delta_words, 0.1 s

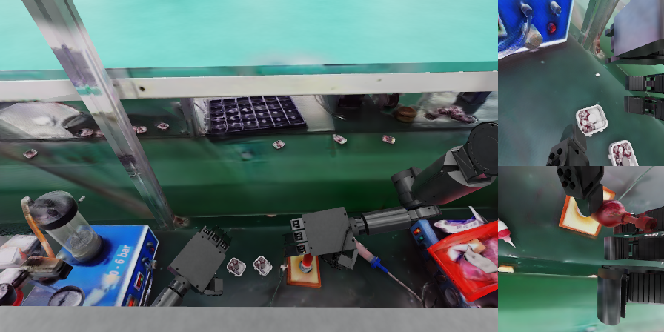R 160 637 263, 4 99 16, 92 2 -38, 17, tips -59 -74 130, -64 -106 129, -33 -101 107, -6 -90 64. L -125 690 249, -22 97 8, 9 -6 99, 72, tips -58 71 137, -71 150 129, -49 176 130, -11 105 32. Base. Camera 755, 0 75 66, 100 0 0

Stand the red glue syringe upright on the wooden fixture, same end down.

R down 3 close 2t500501501i500501500r500500500 L right 0 tipaway 0 open 2t500500500i500500500m500500500 B500500500
